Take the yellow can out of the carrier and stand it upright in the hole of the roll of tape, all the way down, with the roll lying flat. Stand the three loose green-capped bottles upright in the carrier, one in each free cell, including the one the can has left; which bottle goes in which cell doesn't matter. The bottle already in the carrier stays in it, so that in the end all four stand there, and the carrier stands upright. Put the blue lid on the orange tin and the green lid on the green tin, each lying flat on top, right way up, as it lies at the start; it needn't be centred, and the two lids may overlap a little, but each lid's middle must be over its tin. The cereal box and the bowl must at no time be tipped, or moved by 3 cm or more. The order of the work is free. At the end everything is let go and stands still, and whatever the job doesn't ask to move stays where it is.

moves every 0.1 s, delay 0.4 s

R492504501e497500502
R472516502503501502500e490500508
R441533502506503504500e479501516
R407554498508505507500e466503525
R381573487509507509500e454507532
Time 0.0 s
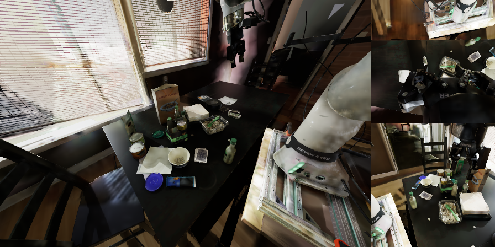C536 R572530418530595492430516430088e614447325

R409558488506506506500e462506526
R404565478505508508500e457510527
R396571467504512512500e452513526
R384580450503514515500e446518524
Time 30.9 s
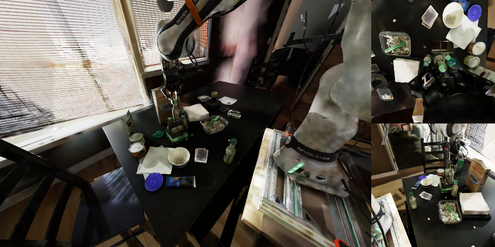C536 R482571399502600498410501456027e575459342

R500499502502499502490
R500499502
R500498502
R500497502
R500498501
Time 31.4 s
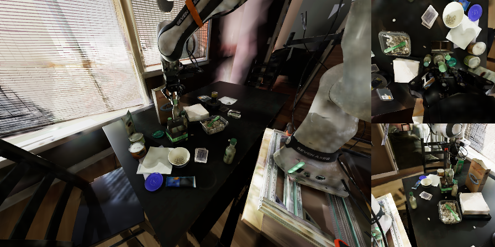C536 R482572399501600499410501456027e576459342

hold
hold
hold
hold
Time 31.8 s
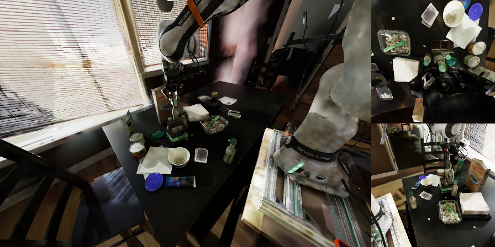C536 R482571399500600500411500455027e576459342

R501501501
R502501500
R502502501
R501503501
R501505501
R500507502
R499509502
R499511502
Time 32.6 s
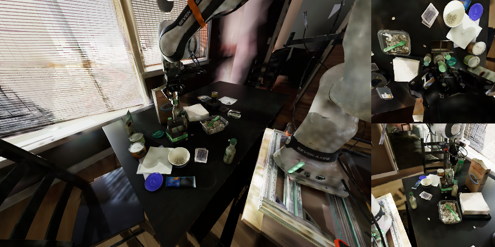C536 R483572399500600500411500455027e577458342

R498510503
R497512503
R497513503
R497514503
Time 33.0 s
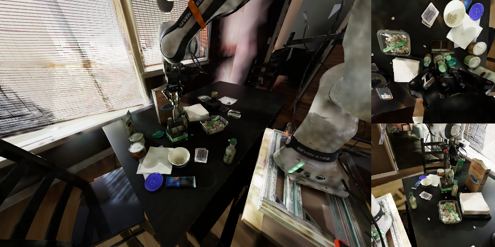C536 R483573399500600500411500455027e576458342

R497515503
R497515503
R497515503
R497515503
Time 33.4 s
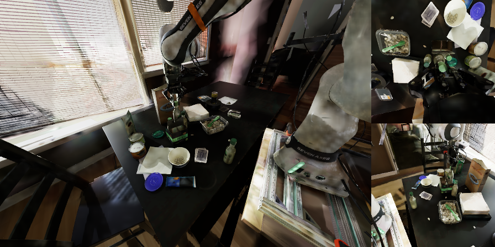C536 R483575399500600500411500455027e576459342

R497515503
R497515503
R496515503
R497515503
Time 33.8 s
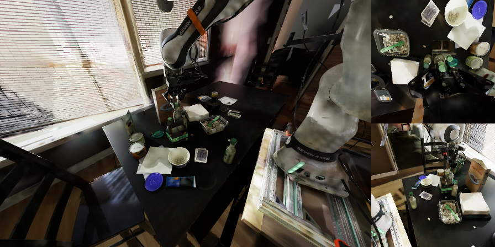C536 R483579399500600500411500455027e575460343

R497515503
R497515503
R497514503
R497513503
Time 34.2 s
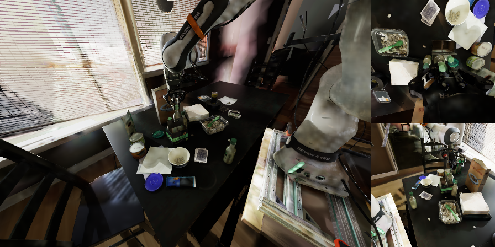C536 R483582399500600500411500455027e574461343

R497514503
R497514503
R497515503
R497515503
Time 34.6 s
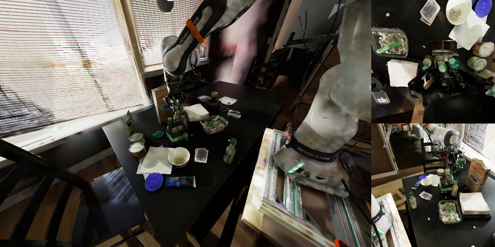C536 R483584399500600500411500455027e573461344

R497515502
R497515502
R497515502
R497515502
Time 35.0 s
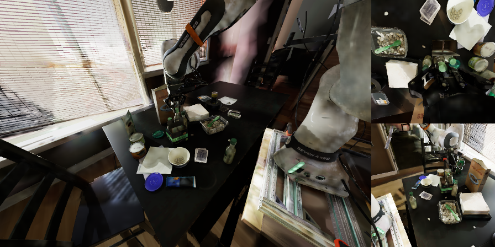C536 R483587399500600501411500455027e572462344

R497516502
R497516502
R497516502
R497515502
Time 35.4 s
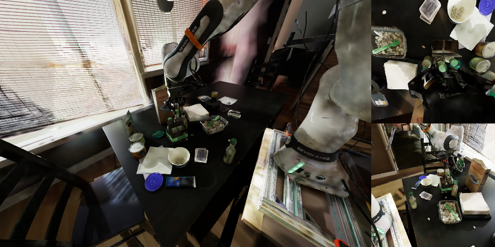C536 R483590399500600501411500455027e570463345

R497515502
R497515502
R497514502
R498515501
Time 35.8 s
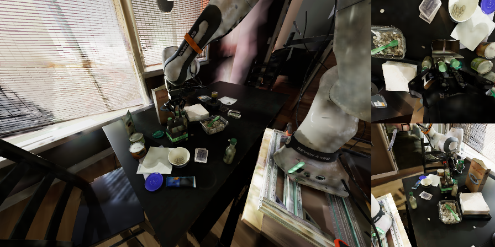C536 R483593399500600501411501455027e569464346

R498515501
R499515501
R498512501
R498509501
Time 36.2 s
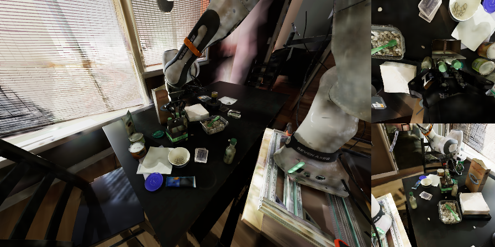C536 R483596399500600501411501455027e568465346

R498507501
R498506501
R498505501
R498505501
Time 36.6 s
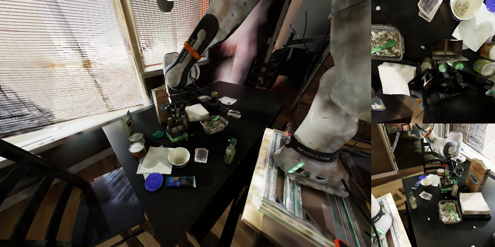C536 R484598399500600501411501455027e567466347

R498505501
R498504501
R497503501
R497501501
R497499501
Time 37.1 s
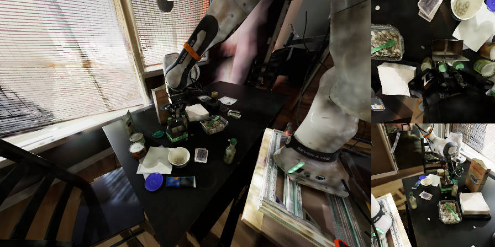C536 R484599399500600501411501455027e567466347

R498499501
hold
hold
hold
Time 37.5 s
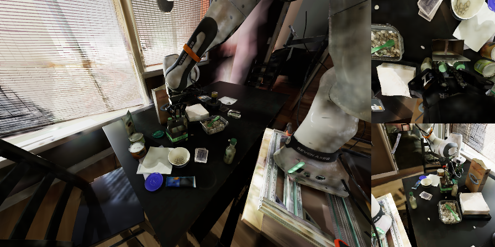C536 R483600399500600501411501455027e567467347

hold
R501500499500500500514
R501500499500500500513
R501500499500500500513
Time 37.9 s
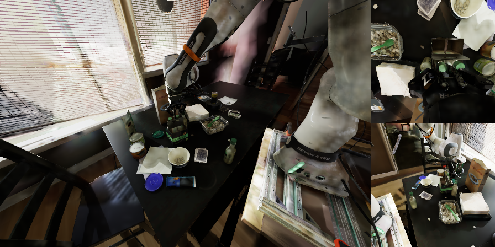C536 R483599400500600500411500455027e566467348

R501500499500500500505
R502500499
R502501499
R502501499
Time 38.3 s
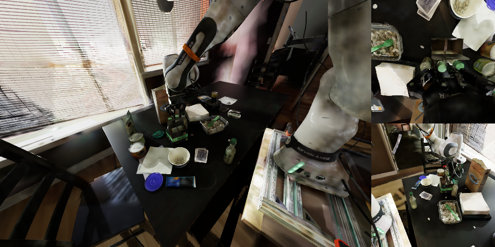C536 R483599400500600500411500455040e566467348

R502501499
R502501499
R502501499
R502501499
R502485499
R502470500
R505457504
R509449509
R517454519500500499510
R522464526500500499510
R520478523500500499508
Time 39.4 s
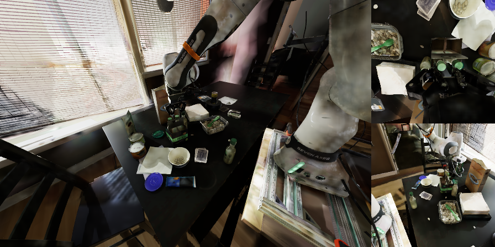C536 R482595400499600501411500455040e568465347

R518491522
R516500518
R514503516
R513504514
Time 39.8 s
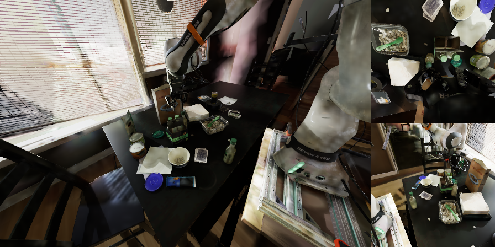C536 R487583406499600501411499455051e574462346

R509504510
R505507506
R502509503
R500511502
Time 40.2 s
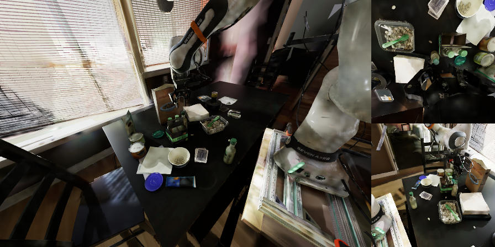C536 R491583411499600501411499455051e575461347

R500512503
R499512504
R498512504
R497509505
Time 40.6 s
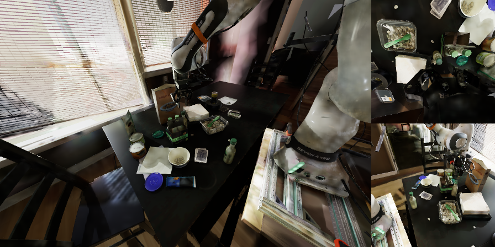C536 R493585412500600500411500455051e575461348

R497506505
R497503505
R497502505
R497502505
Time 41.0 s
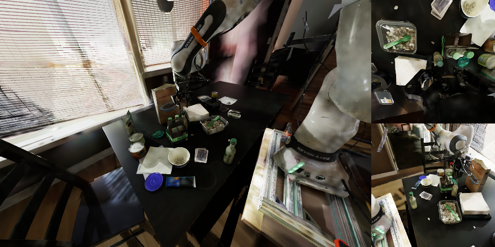C536 R493588411501600499411500455051e574462349

R497502505
R498502505
R499502503
R499501502
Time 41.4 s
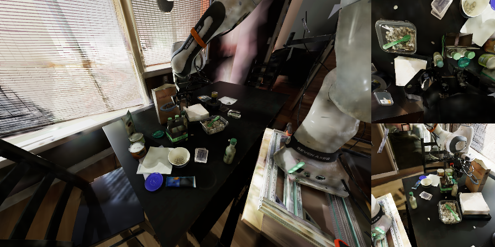C536 R493588412501600499411500455051e574463349

hold
hold
hold
hold
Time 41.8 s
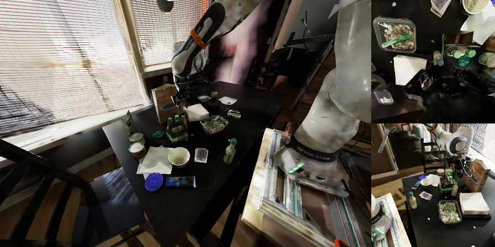C536 R493589413500600500411500455051e574463349

R499508499
R499515499
R500517499
R501519500
R501517500
R501514500
R500512499
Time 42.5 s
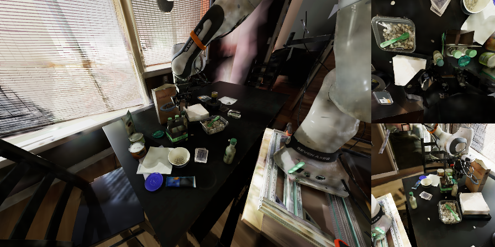C536 R492592413500600501411500455051e572464350

R500510499
R500509499
R500509499
R500509499
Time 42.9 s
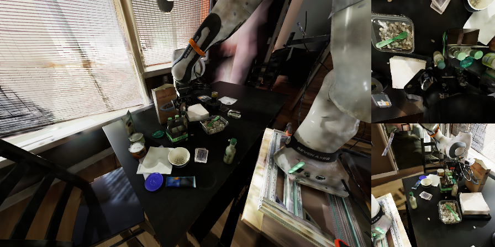C536 R492596413500600501411500455051e571466351

R500506499
R500504499
hold
hold
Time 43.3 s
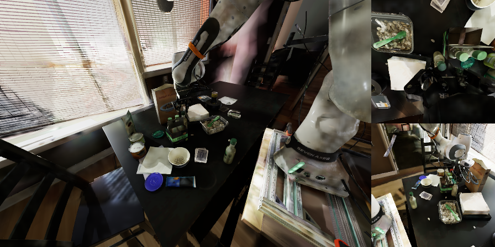C536 R492599413500600501411500455051e570467352

hold
R500500499500500500460
R500500499500500500460
R500500499500500500460
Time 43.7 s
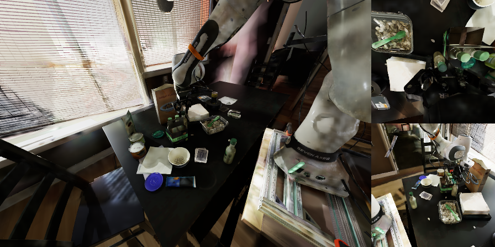C536 R493600413500600501411500455051e569467352

R500500499500500500464
R501500499500500500474
R501500499500500500474
R501500499500500500474
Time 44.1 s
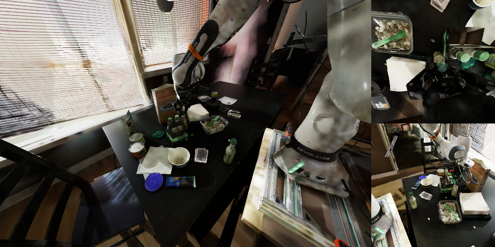C536 R492600413500600501411500455027e569467352

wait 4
R501485499
R501470499
R502456499
R504444499
R510430499
R514421499
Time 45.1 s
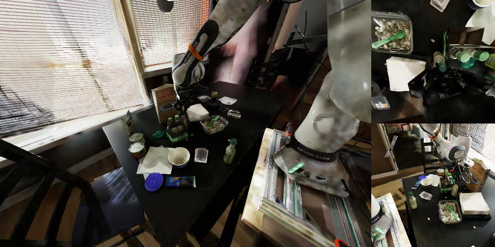C536 R492599413499600501411500455027e570466351

R518415499
R519413499
R517423493
R514433488
